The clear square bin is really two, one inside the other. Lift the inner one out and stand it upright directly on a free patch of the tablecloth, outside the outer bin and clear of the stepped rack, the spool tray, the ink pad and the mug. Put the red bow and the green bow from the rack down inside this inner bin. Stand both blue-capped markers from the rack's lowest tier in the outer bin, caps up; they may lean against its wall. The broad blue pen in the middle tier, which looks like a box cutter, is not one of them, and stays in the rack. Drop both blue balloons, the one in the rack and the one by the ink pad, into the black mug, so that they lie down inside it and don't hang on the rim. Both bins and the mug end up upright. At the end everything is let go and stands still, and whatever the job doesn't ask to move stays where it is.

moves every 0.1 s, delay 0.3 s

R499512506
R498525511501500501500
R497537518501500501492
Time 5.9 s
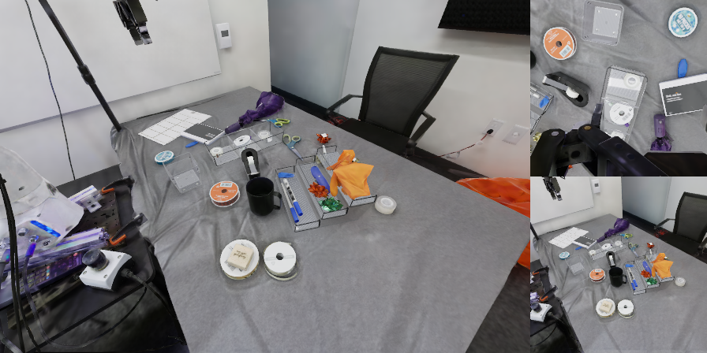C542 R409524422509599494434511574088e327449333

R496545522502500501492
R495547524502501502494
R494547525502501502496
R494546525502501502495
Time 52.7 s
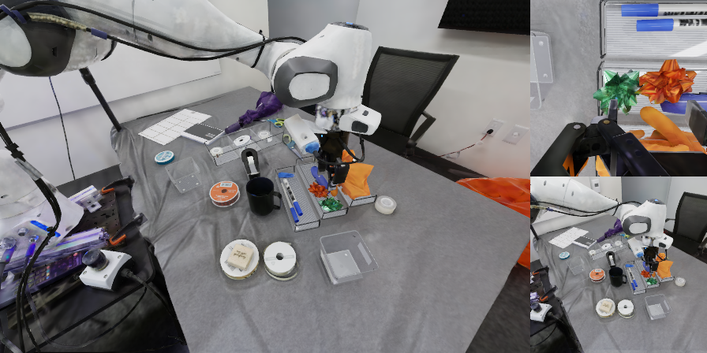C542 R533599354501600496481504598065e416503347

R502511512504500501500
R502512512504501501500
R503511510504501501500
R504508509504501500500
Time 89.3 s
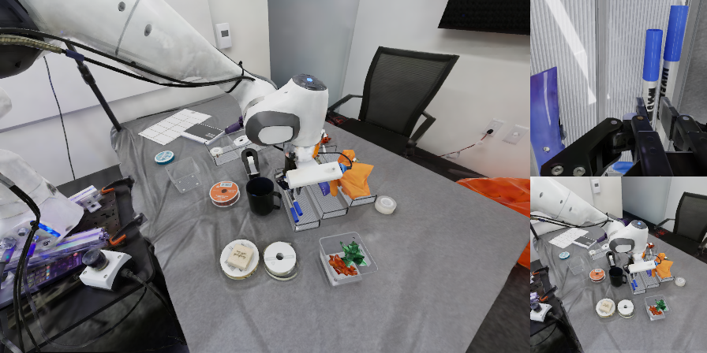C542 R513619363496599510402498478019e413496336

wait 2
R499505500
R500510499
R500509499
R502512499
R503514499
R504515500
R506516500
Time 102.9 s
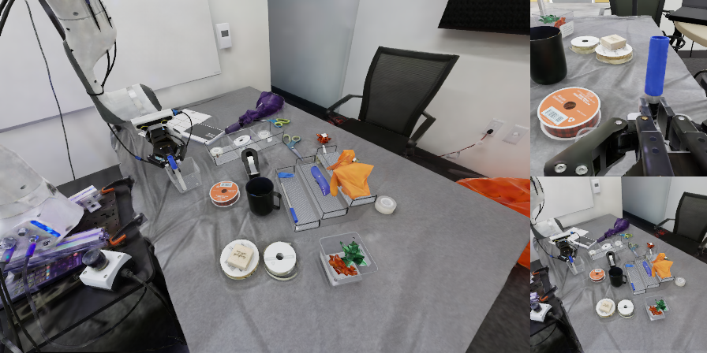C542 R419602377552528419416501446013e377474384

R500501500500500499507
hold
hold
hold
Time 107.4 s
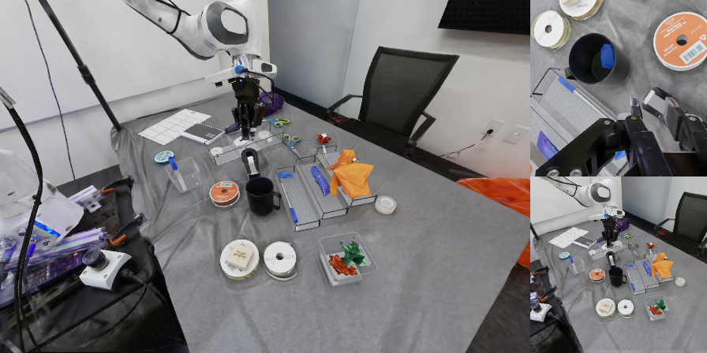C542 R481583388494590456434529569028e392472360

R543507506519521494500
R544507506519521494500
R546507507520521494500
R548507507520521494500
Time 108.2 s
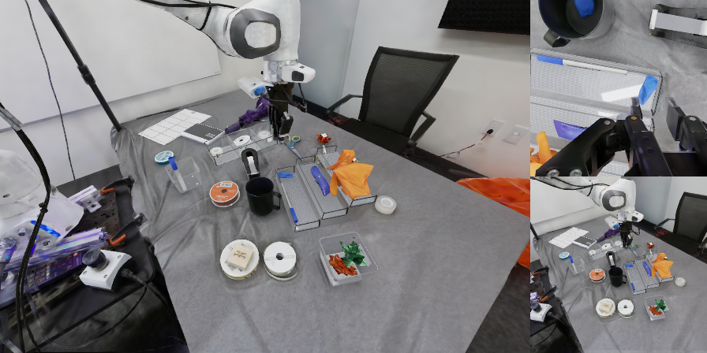C542 R505587389497600492471506596028e402480354

R514539507507505499500
R509534506505503500500
R507528505504502500500
R506521504504502499500
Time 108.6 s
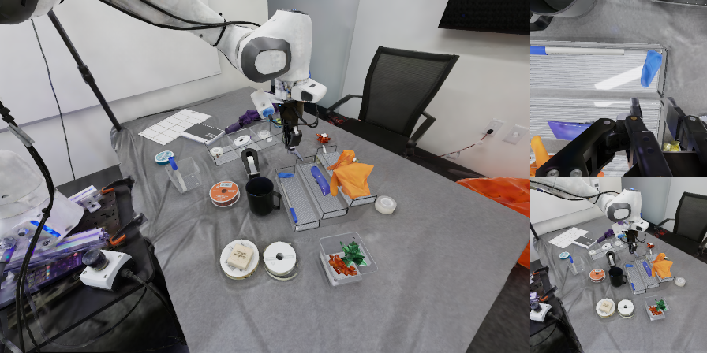C542 R512598389499600500480500598028e407487352

R506516503503502499500
R505512503503502499500
R505510502503501499500
R505509502
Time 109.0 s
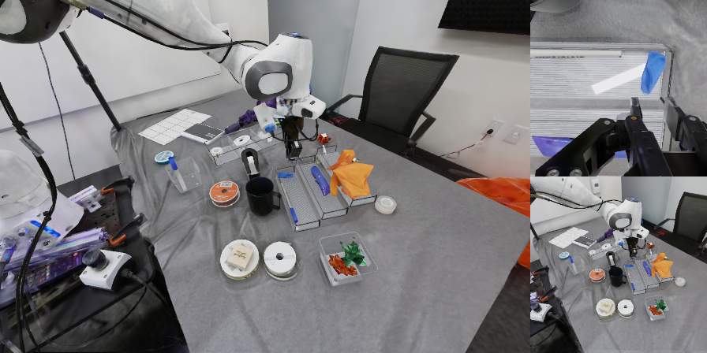C542 R512607390499600501481499598028e409491353

R505509501
R505509501
R505509501
R505506500
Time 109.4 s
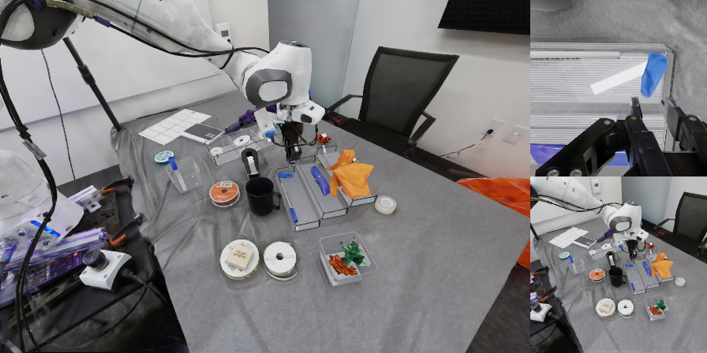C542 R512610390500600502481498598028e410493353

R505503500
R505501500
R505499500
R505499500
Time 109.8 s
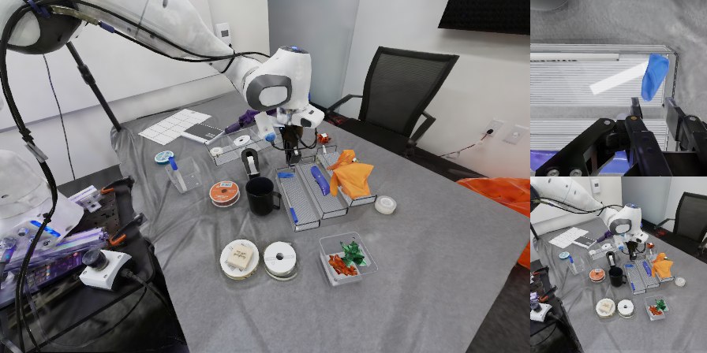C542 R512613390499600502481498598028e411494353

R504499500
R502500500
hold
hold
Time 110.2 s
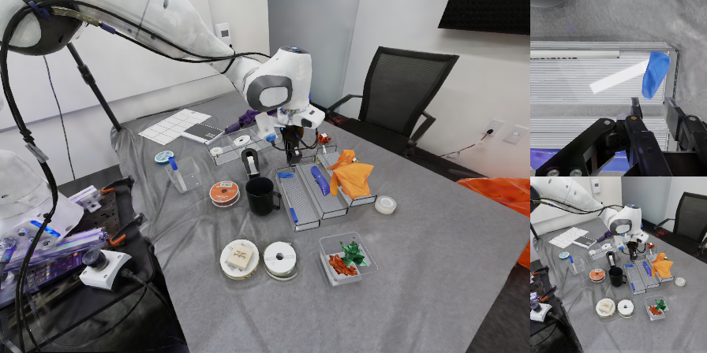C542 R513612390500600503482498598028e411495353

hold
hold
hold
hold
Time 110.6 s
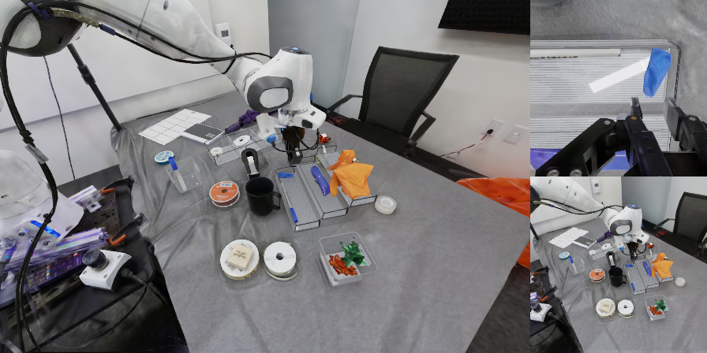C542 R513612390500600503482497598028e411495353

R488505496
R478510491
R477511490
R473513491
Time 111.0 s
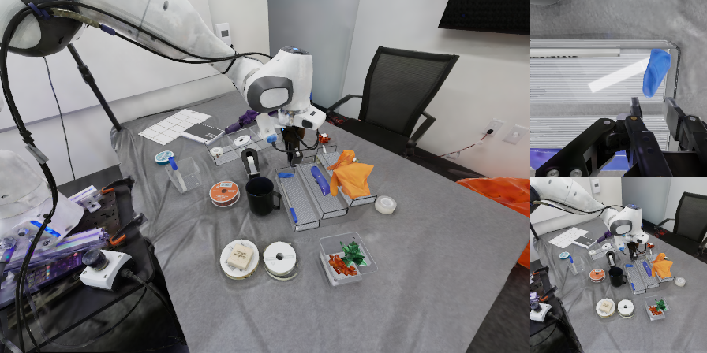C542 R513613390500600504482496598028e411495352

R473510494
R476505496
R480505498
R484505498
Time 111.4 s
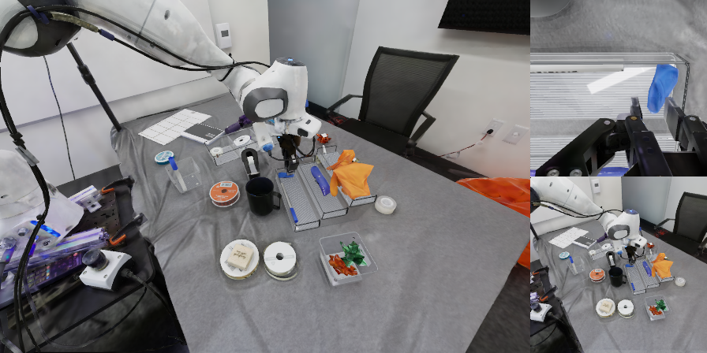C542 R510619389501600504482496598028e411494352

R487505498
R489504498
R491505499
R493506499
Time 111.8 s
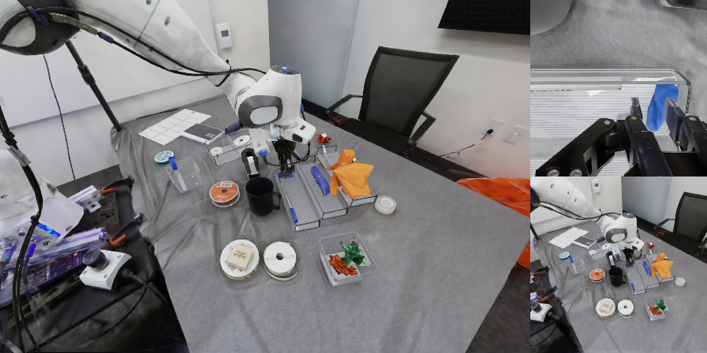C542 R507622389500600505481495598028e411494352

R494508500
R495506500
R495506499
R496506499
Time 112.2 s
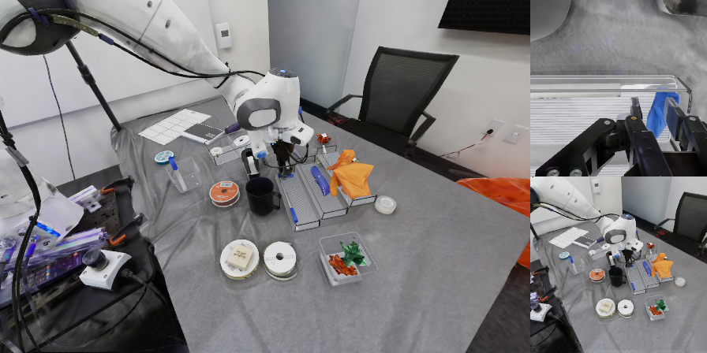C542 R506624389500600505481495598028e411494352

R496504499
R497503499
R497502499
R497502499
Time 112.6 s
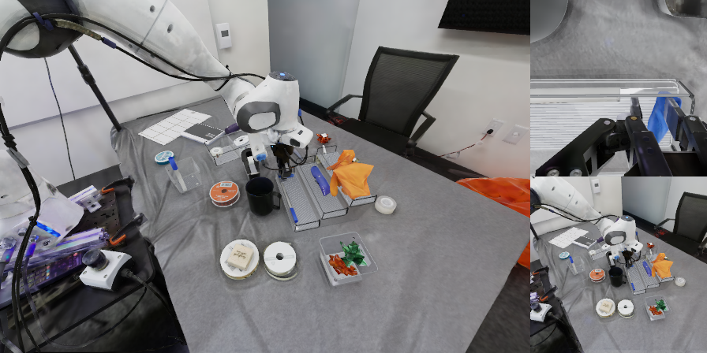C542 R505625389500600505481495598028e412495352

R497502499
R497502499
R497501499
R497501499
R497501498
R497501498
R497500498
R498500498
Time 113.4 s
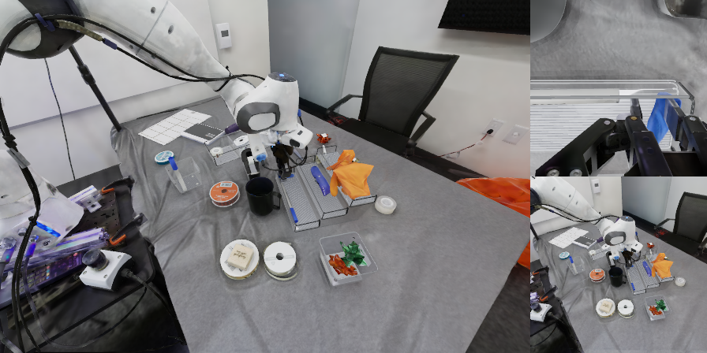C542 R505626389500600505481495598028e412495352

R498500498
R498499498
R498499498
R498500498
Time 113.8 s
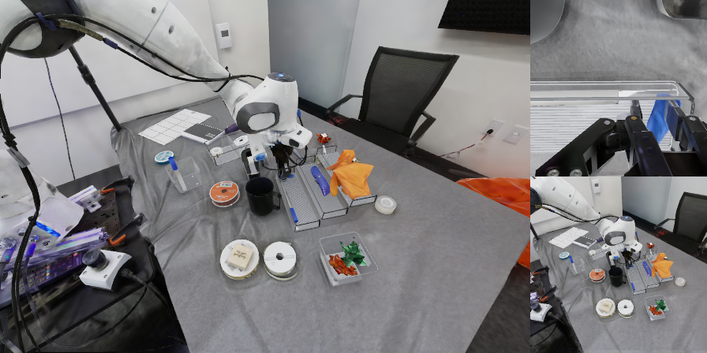C542 R505626389500600504482496598028e412495352

R498500498
R500498499
R502496500
R502496500
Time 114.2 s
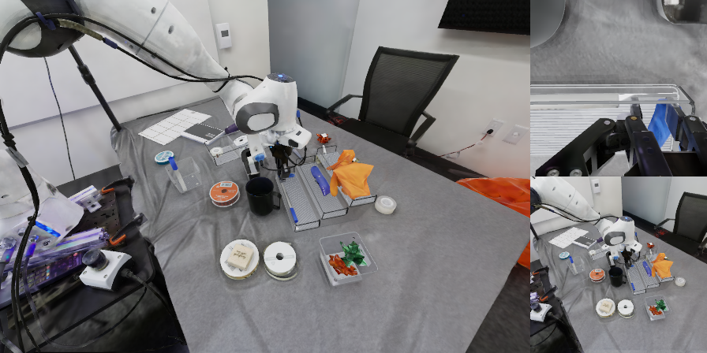C542 R504627389500600504482496598028e412495352

R502496500
R502497500
R501498501
hold
hold
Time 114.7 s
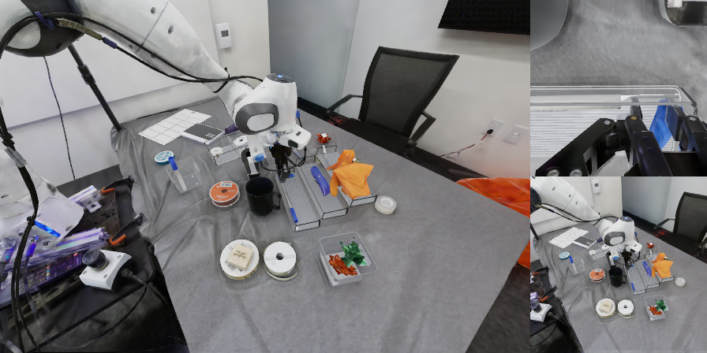C542 R504626389500600504482496598028e411495352

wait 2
R502500501
R504500501
R506500501
R508500502
R509500502
R510501502
R510503502
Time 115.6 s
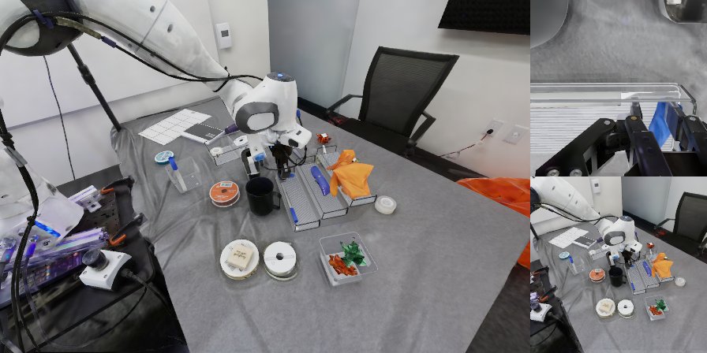C542 R505625389501600504482496598028e411495352

R510504502
R508506502
R507507502
R505507502
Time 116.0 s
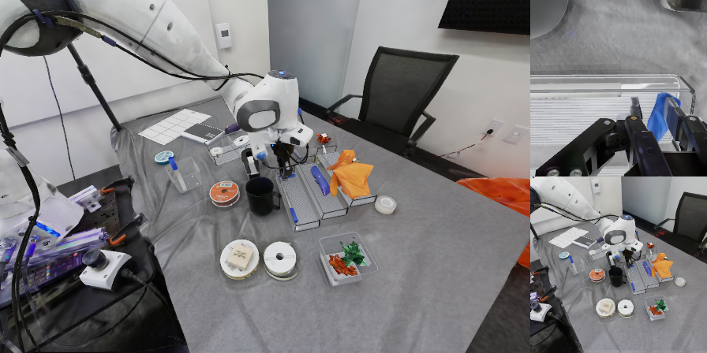C542 R507624389502600504482496598028e411495352

R504507502
R504506502
R504506501
R504506501
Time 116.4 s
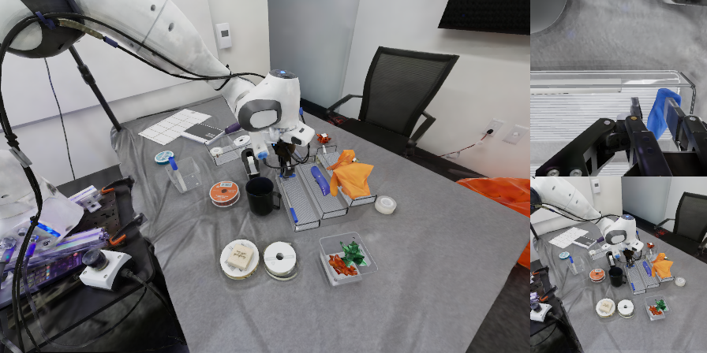C542 R507624389502600504482496598028e412496353

R504504501
R503503501
R502501501
hold
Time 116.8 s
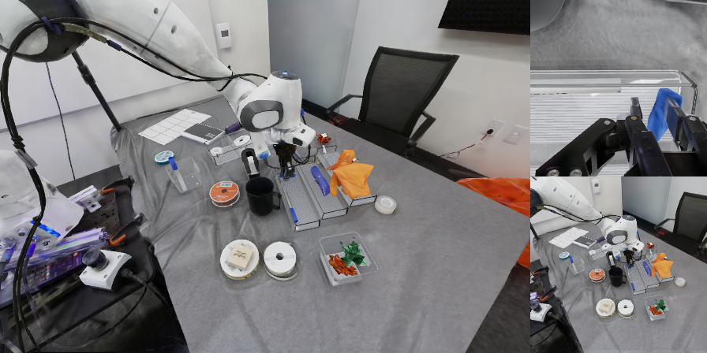C542 R508625389500600503482497598028e412497353

hold
hold
hold
R500501499
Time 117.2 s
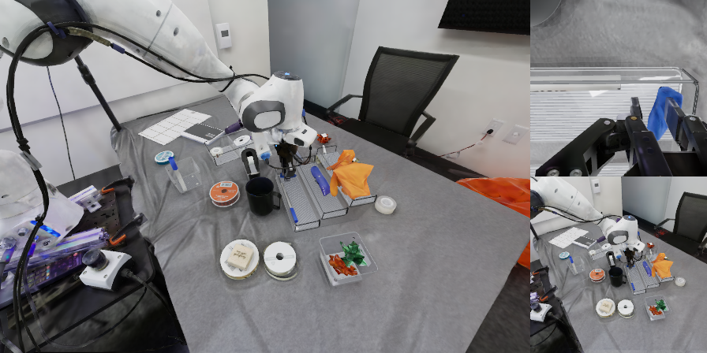C542 R509626390500600503482497598028e413498353

R500500498
R501500496
R501500495
R502500493
R503500491
R503500489
R503500488
R503500488
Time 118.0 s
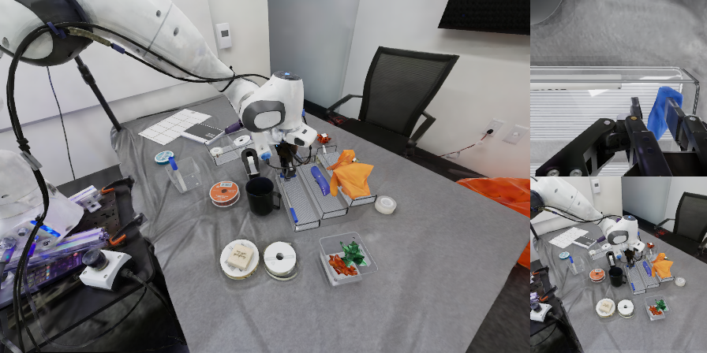C542 R509625389500600503481497598028e413498353

R503499489
R502497490
R500495492
R498490494
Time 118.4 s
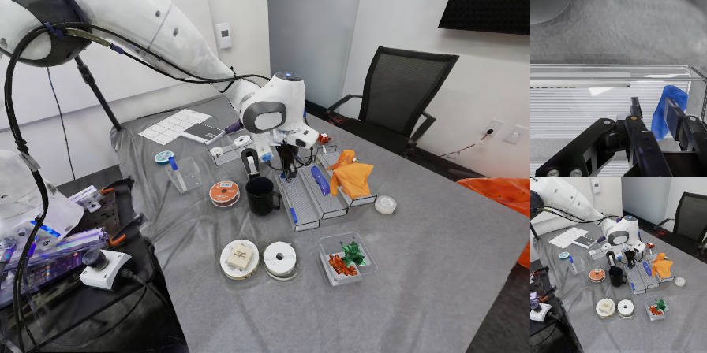C542 R510625387500600503481497598028e413498352

R496484495
R502478503500501501508
R507473510500501501508
R506469514500501501514
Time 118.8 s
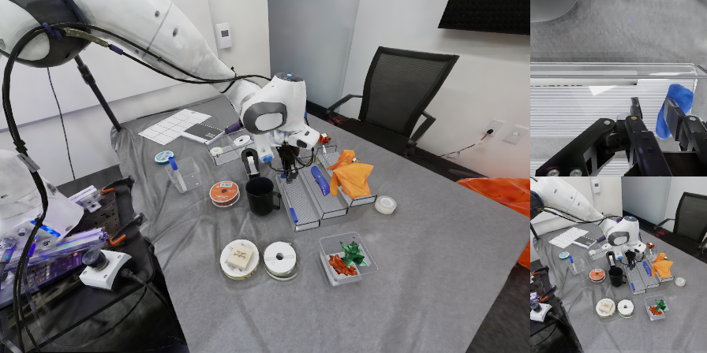C542 R510625386501600503481497598028e413498352

R504469518501501501508
R500476514501502501506
R497483508501502502500
R495488503501503502500
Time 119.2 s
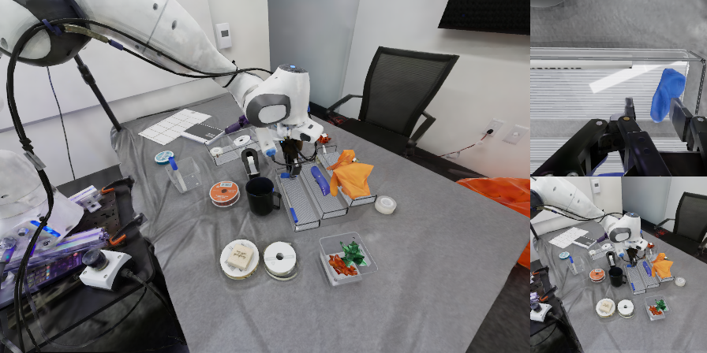C542 R513620389501600503480497598045e413498353

R494491500501503502500
R494492500501503502500
R494492500501503502500
R495492500
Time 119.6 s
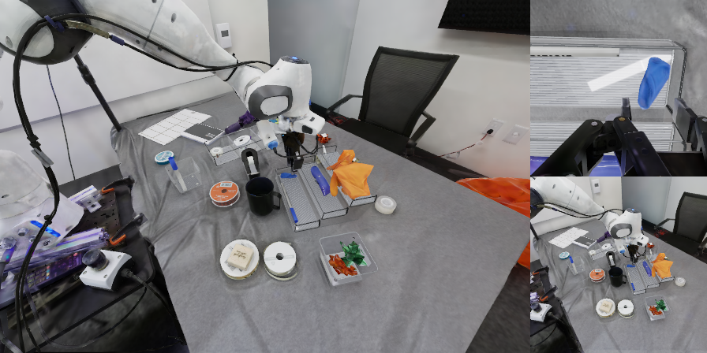C542 R514617391501600503480497598045e412498354

R496492500
R497495500
R497498500
R497501499
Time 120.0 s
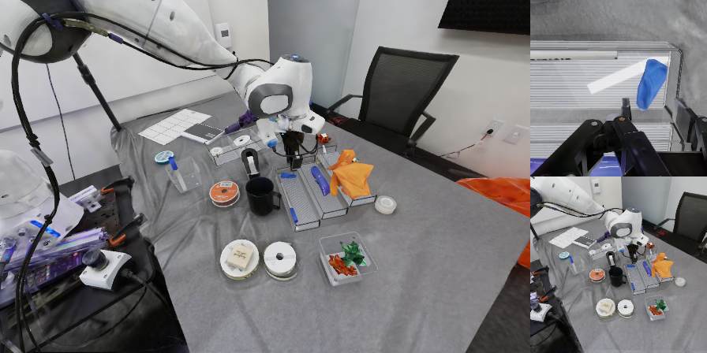C542 R513616391500600504482496598045e412497354

R497502499
R498502499
hold
hold
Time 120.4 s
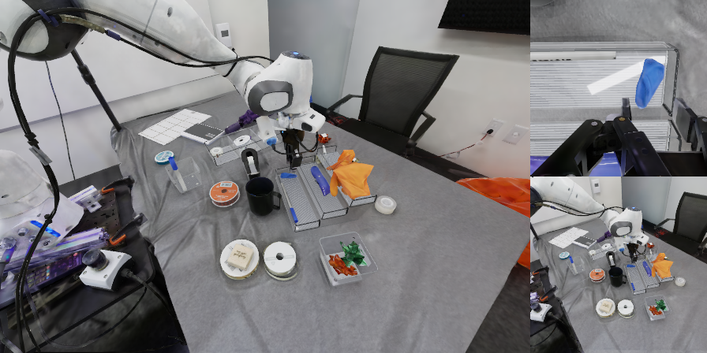C542 R513615391499600504483496598045e412496353

hold
hold
hold
hold
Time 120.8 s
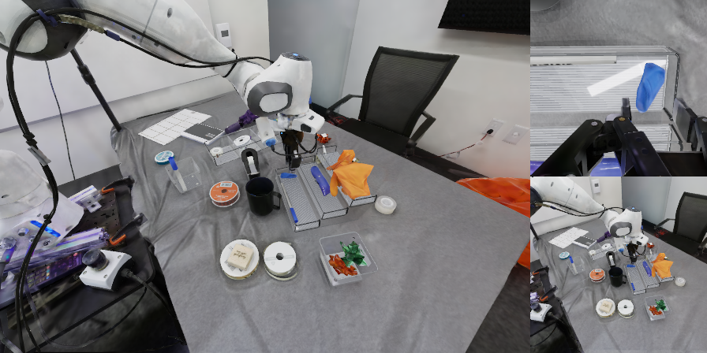C542 R512615391499600504483496598045e412496353

hold
R494501488
R488502477
R487501476
R484507482
R483511491
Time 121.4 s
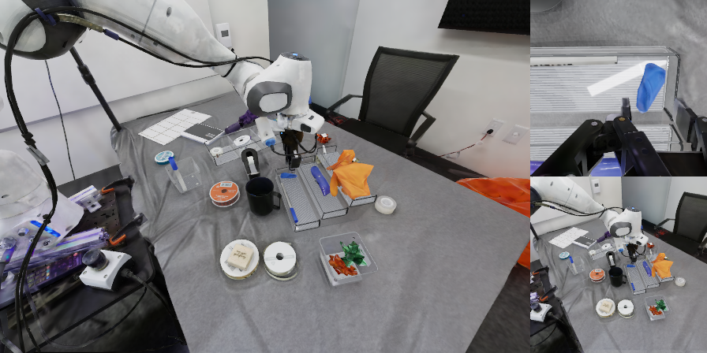C542 R511616389499600504483496598045e411495352

R485511499
R490513502
R495513503
R499512503
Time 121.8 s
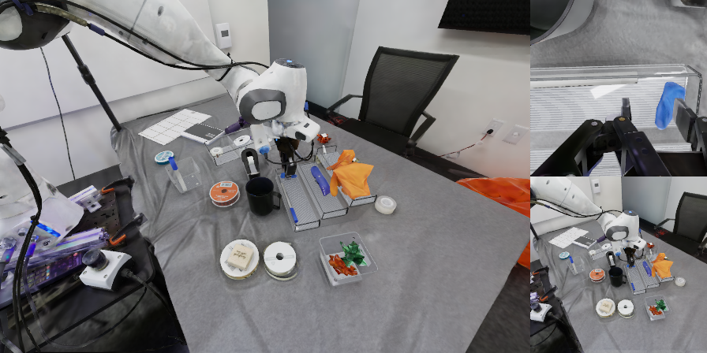C542 R507619385499600504484496599045e410492350

R502511503
R504511503
R504513503
R504516503
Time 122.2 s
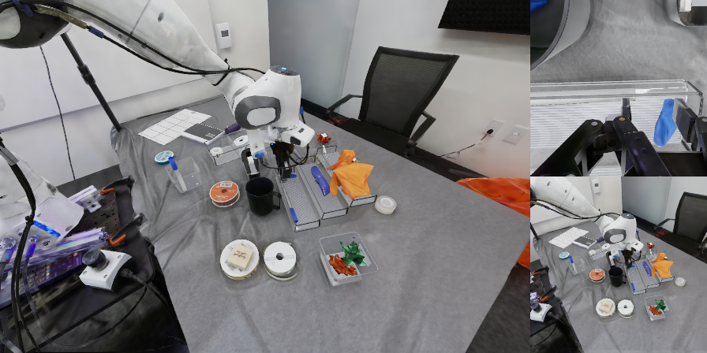C542 R505621385498600504484495599045e410492350

R504516503
R504517503
R504517503
R504515502
